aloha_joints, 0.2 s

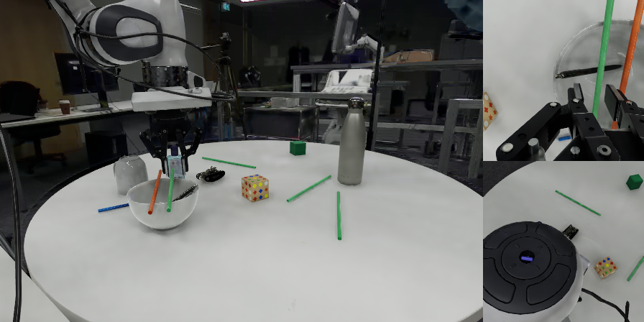R joints 58 0 -65 -148 1 148 -58, 446 -55 126, 2 -2 -100, -77 63 -2, 31. Camera 54 -564 326, 74 61 -28, 63 -78 -2
[1.015, 0.008, -1.132, -2.576, 0.013, 2.585, -1.008, 0.35]

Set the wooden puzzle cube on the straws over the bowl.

[1.011, 0.185, -1.120, -2.431, 0.306, 2.475, -1.278, 0.82]
